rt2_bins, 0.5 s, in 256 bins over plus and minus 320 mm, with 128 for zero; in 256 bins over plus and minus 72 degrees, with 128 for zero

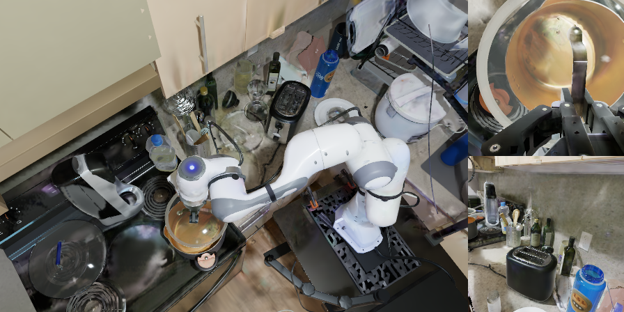R 243 616 262, 3 6 -100, -88 47 0, 14. Camera -120 665 1344, 40 -22 -89, -47 -88 1

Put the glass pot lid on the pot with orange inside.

0 126 135 116 126 125 128 255
